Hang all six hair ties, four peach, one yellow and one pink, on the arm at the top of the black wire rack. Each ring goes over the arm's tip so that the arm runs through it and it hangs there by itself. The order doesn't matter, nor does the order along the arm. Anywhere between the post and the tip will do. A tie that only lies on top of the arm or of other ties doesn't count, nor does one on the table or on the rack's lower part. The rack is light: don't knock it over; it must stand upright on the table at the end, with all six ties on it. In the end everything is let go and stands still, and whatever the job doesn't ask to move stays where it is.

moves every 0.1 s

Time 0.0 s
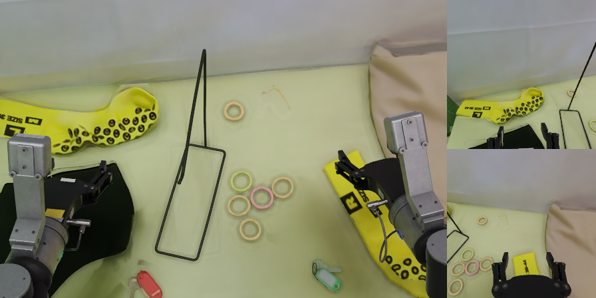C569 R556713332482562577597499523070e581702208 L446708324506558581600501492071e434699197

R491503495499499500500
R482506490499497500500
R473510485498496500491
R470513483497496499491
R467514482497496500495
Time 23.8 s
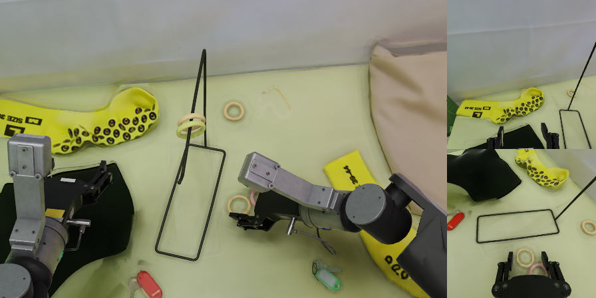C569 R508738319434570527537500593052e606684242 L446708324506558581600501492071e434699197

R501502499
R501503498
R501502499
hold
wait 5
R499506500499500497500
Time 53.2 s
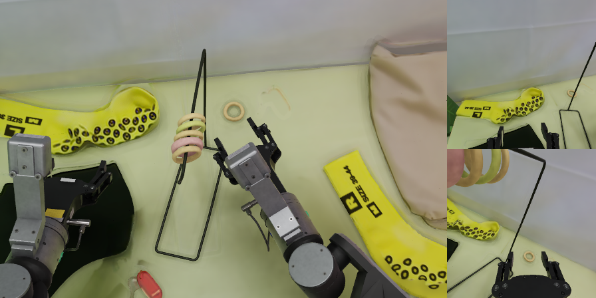C569 R506714341462533586586478546052e587699226 L446708324506558581600501492071e434699197

R502511520494502500500
R501519524489502500500
R502521529488502500500
R501510520494501500500
R500512519493502500500
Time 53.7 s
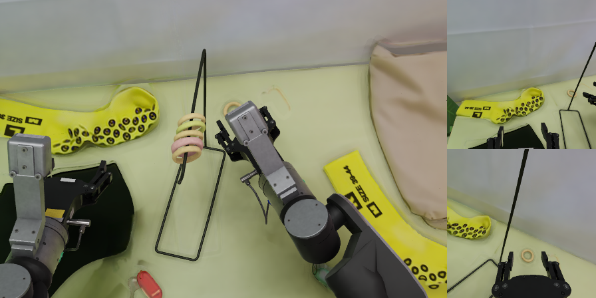C569 R507723351464546581587485547052e581699235 L446708324506558581600501492071e434699197

R498520522489502500500e479498521
R499518524489502500500
R500508516494502500500
R499508511494502500500
R499513509492502500500
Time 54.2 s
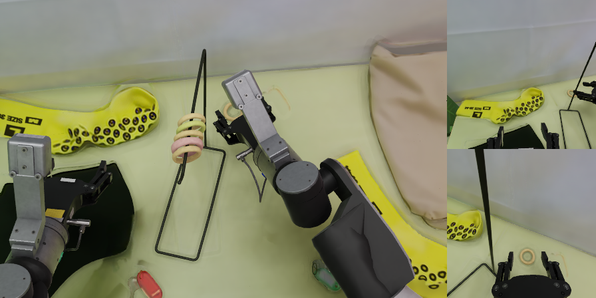C569 R506732359467559573588493546052e573697243 L446708324506558581600501492071e434699197

R499511510492501500500
R499508509494501500500
R499506508495501500500
R499505505496501500500
R500504504497501500500
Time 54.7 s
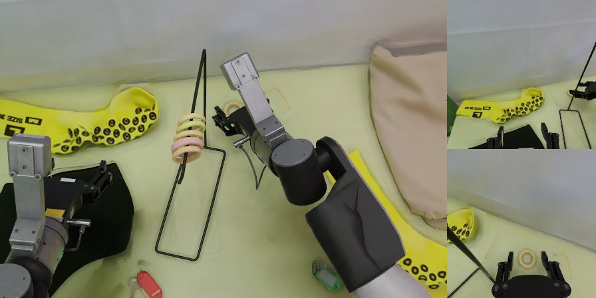C569 R506736362468566568589497545052e569695249 L446708324506558581600501492071e434699197

R499506503496501500500
R499507503495501500500
R499506503495500500500e501494511
R500503502e503495507
R504500502
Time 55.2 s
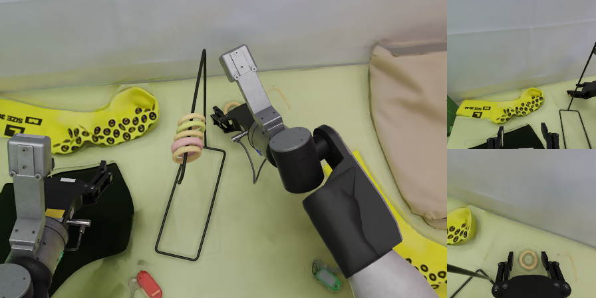C569 R505738363468571563589501545052e568693253 L446708324506558581600501492071e434699197

R502500500
hold
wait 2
R503507500498501499500
R504513500495501497500
R502516500494501497500
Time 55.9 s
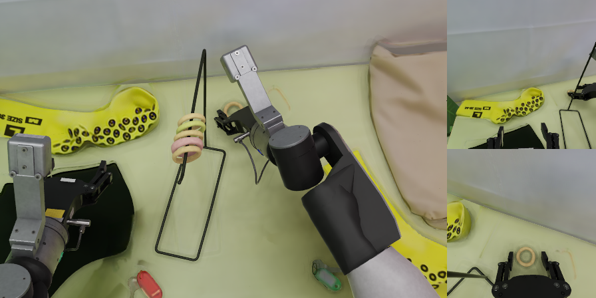C569 R507742363471574560590500544052e568692254 L446708324506558581600501492071e434699197

R500514501496501498500
R499512500
R498508500e503497504
R498503500500499500472e504497504
R502503499499499499472
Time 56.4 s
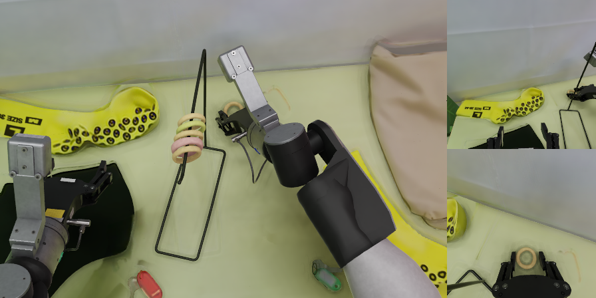C569 R507746364472576559590500543037e567691256 L446708324506558581600501492071e434699197

R501503499499500500482
R500503499499500500493
R500503499499500500493
R500503498499500500492
R500496496504499501490
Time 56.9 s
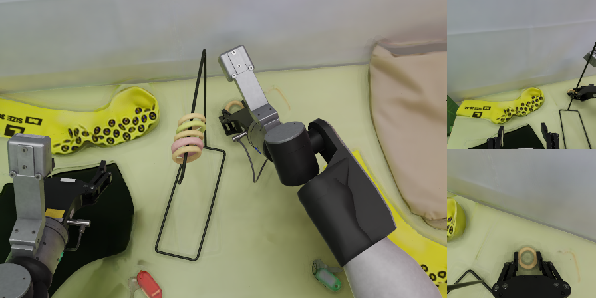C569 R507745363472576559590500544032e568691255 L446708324506558581600501492071e434699197

R500488494508499501490
R500476487514498500490
R498466480518496500490
R498463468518496500490
R498462461518496501490
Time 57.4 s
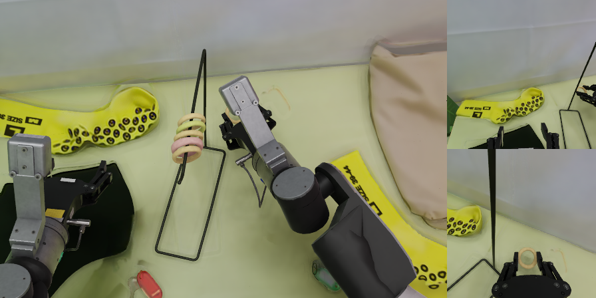C569 R507730354468557576588488546032e578697241 L446708324506558581600501492071e434699197

R494463456518496501490
R495464454517497500490
R492464453516496501490
R491464453516496501490
R490465453515496501490
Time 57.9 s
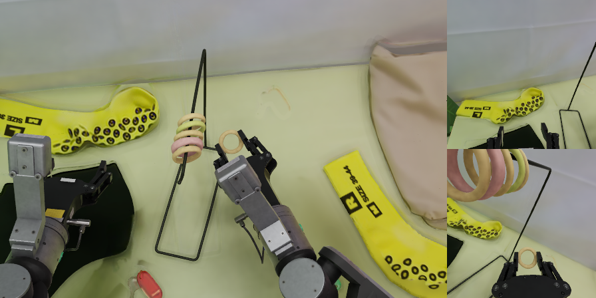C569 R504710333463530588586474545032e590699224 L446708324506558581600501492071e434699197

R488465453515496501490
R486464454516496501490
R484464454516496501490
R483463457517496501490
R482462460518496501490
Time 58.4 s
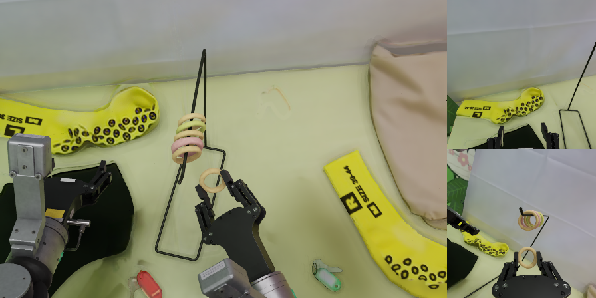C569 R497690311458501591583461539032e597697215 L446708324506558581600501492071e434699197

R482464466518496501490
R482465471518496502490
R484468480518496501490
R485471487519496501490
R490477494515497501490e496502508
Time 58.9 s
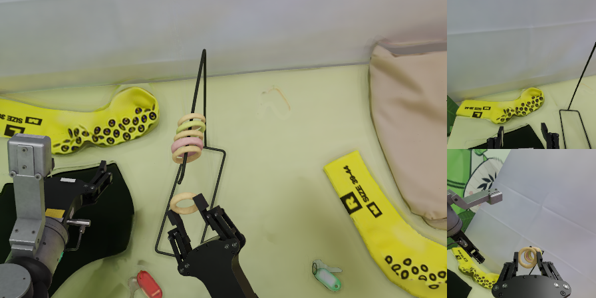C569 R489674299452472583582451530032e597696217 L446708324506558581600501492071e434699197

R493484499511497501490e496502506
R497490501506499501490
R499496501
R500497500
R500497500
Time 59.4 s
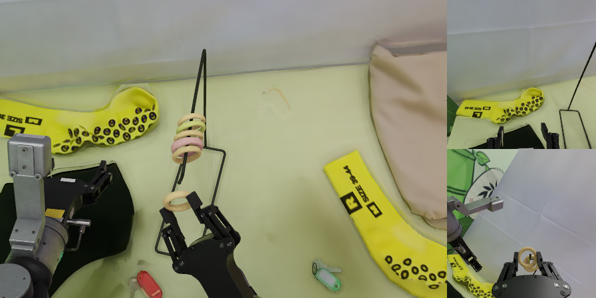C569 R488672299451466580581449528032e596697218 L446708324506558581600501492071e434699197

R500497500
R500497500
R500497500
R500498500
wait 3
R500500504
R500501508
R500504516
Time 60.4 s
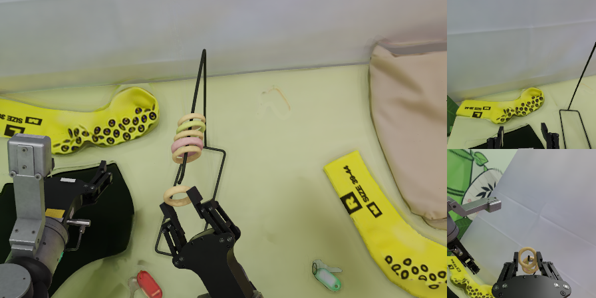C569 R488671302451465580582450528032e595697219 L446708324506558581600501492071e434699197

R500505519
R501504515
R501504512
R501506511
R501506510
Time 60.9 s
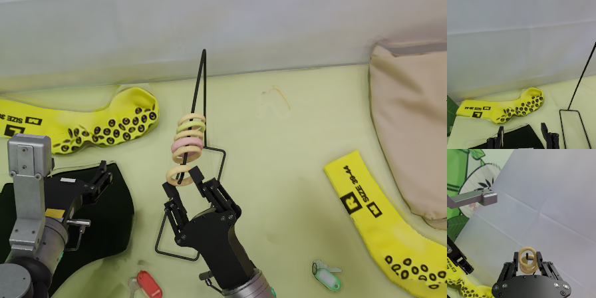C569 R488673308452465580582449527032e594697222 L446708324506558581600501492071e434699197

R500505508
R500504507
R501505507500499499521
R501506507500499499521
R501505506499500499515
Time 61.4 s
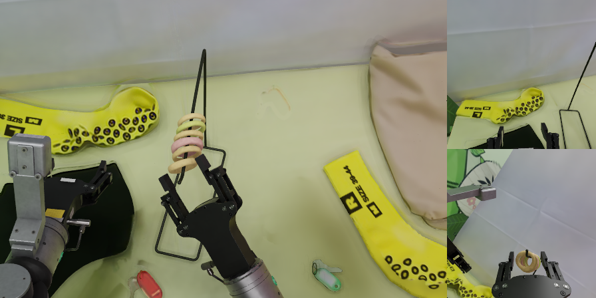C569 R489675311451465580581449528050e594697224 L446708324506558581600501492071e434699197

R500504503
R500502501
R500502501
R500502501
R500502501
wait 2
R506506498
R511512495
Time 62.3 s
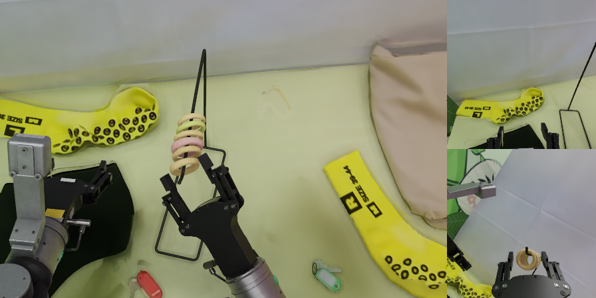C569 R490676311451465580581449528052e595697223 L446708324506558581600501492071e434699197

R520521496
R525526497
R523523499
R520519501
R519516504
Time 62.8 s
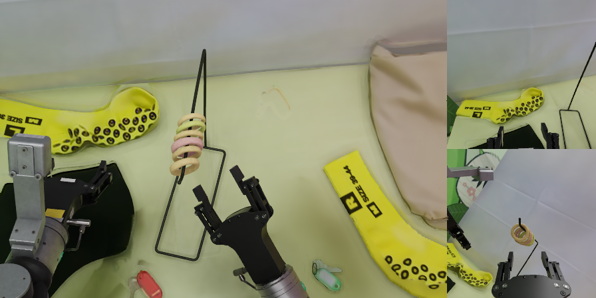C569 R500686311450465580581449528052e602693221 L446708324506558581600501492071e434699197

R517515505
R514512503
R511510502
R508507501
R506506501
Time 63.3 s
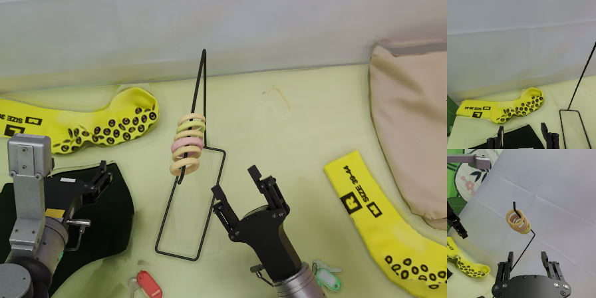C569 R505690313450466580581449528052e605692221 L446708324506558581600501492071e434699197

R506505501
R507506501
R507506501
R507506501
R506504501
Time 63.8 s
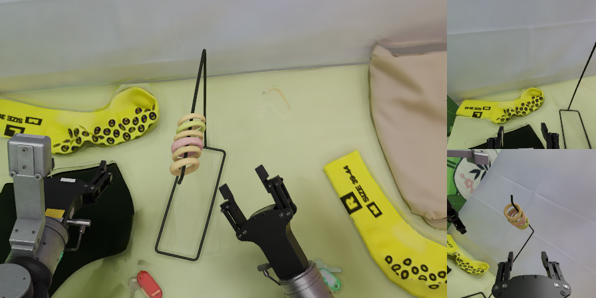C569 R508692314450466580581449528052e605691221 L446708324506558581600501492071e434699197

R504503500
R502502499
hold
hold
hold
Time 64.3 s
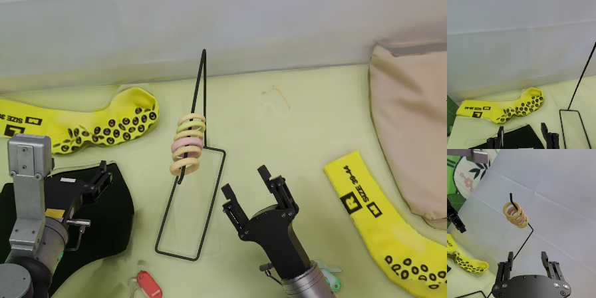C569 R508693314451466580581449528052e606691220 L446708324506558581600501492071e434699197

hold
hold
hold
hold
hold
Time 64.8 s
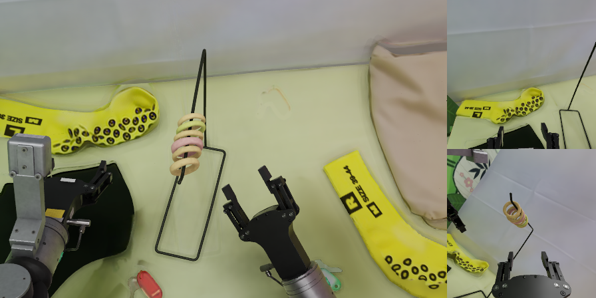C569 R509693314451466580581449528052e606691220 L446708324506558581600501492071e434699197

hold
hold
hold
hold
hold
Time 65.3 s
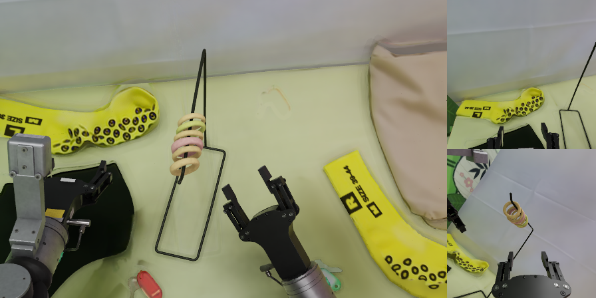C569 R509693314451466580581449528052e606691220 L446708324506558581600501492071e434699197

done
